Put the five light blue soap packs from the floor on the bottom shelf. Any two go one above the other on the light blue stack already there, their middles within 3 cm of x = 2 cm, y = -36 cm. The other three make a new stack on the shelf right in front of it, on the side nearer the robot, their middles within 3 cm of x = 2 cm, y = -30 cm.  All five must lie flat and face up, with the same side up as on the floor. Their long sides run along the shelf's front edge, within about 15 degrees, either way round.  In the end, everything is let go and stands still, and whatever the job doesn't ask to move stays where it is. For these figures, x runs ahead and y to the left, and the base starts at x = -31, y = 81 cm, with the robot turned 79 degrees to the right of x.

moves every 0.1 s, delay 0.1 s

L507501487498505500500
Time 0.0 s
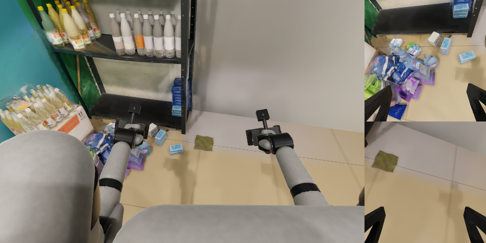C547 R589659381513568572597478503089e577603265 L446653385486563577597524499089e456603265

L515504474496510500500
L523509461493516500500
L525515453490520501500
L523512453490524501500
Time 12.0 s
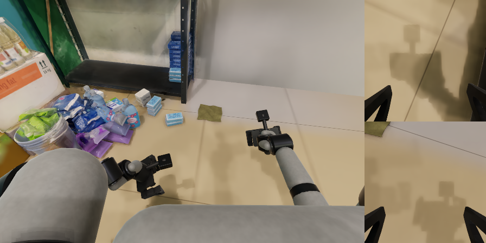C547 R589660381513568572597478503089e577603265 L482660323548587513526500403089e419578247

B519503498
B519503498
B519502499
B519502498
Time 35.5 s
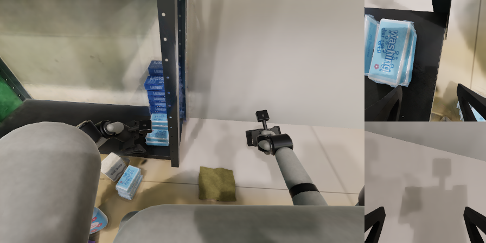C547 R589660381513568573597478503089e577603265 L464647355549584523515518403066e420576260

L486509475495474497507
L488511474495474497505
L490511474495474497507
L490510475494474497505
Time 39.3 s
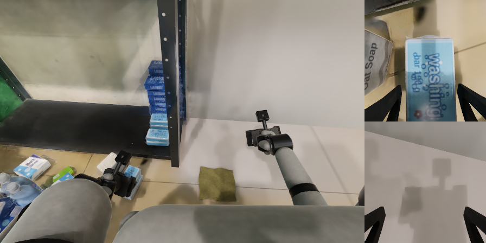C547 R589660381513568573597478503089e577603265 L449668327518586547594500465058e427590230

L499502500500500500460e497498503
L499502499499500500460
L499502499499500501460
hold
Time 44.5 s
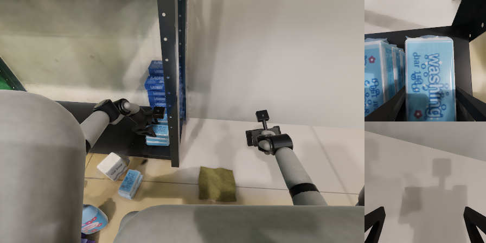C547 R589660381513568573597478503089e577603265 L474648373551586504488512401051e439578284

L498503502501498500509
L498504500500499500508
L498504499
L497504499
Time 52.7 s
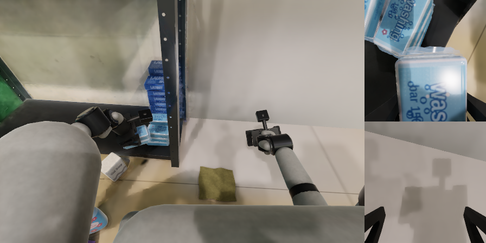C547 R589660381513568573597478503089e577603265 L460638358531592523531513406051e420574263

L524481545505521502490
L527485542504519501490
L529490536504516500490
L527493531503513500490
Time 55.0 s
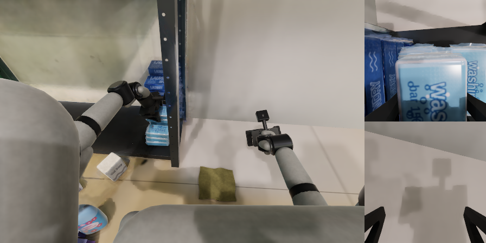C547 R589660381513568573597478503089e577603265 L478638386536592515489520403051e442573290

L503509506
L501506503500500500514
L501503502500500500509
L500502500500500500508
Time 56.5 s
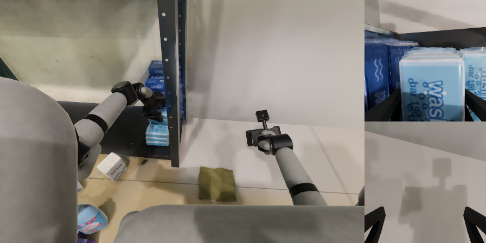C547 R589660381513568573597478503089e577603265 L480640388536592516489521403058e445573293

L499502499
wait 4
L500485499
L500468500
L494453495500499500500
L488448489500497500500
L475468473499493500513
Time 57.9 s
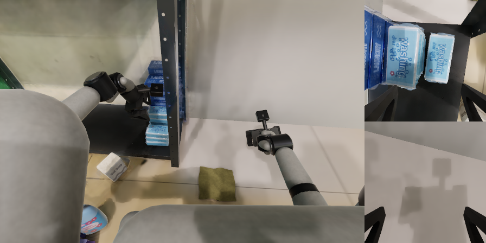C547 R589660381513568573597478503089e577603265 L468621373536591519504519402077e425568277

L487503479499496500500
L493503488
L498501496
L500497501
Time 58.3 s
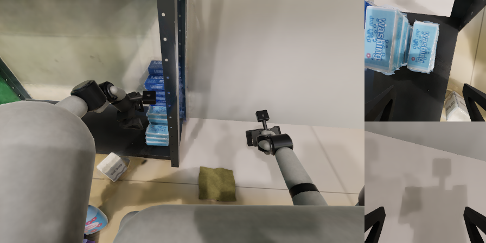C547 R589660381513568573597478503089e577603265 L464623366535592519509517402079e419566270

L501496502
L501496502
L501496502
L501497501
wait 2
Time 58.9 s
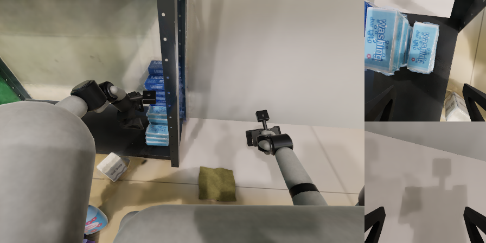C547 R589660381513568573597478503089e577603265 L464623366536591519509517402079e419566270

hold
hold
hold
hold
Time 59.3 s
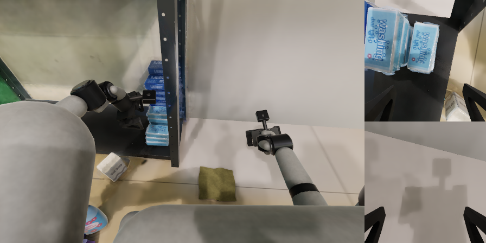C547 R589660381513568573597478503089e577603265 L464622366536591519509517402079e419566270

hold
hold
hold
hold
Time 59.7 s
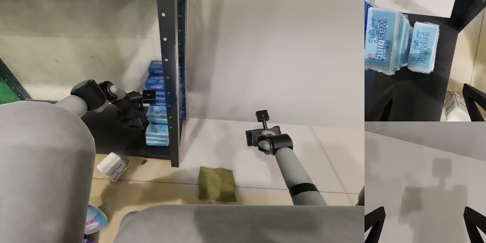C547 R589660381513568573597478503089e577603265 L464622366536591520509517402079e419566270

hold
hold
hold
hold
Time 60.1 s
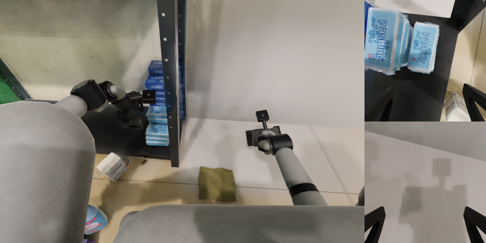C547 R589660381513568573597478503089e577603265 L464622366536591520509517402079e419566270

done
